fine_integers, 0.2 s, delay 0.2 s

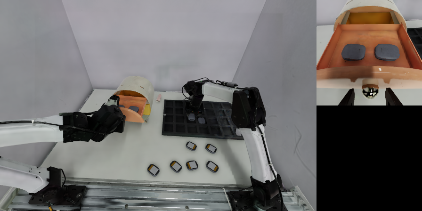R 445 -203 61, 17 -1 -99, 4 100 -1, 43. L 260 185 213, 86 -9 -51, -11 -99 -2, 45. Camera -174 2 672, 75 1 -66, 2 -100 2
44465,-20280,6122,563,29736,-139,4331,25975,18492,21261,26906,-1627,15379,4538

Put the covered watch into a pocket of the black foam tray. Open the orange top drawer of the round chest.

44154,-20331,5010,548,29729,-175,3322,23333,18531,25275,26554,-2917,14797,5768
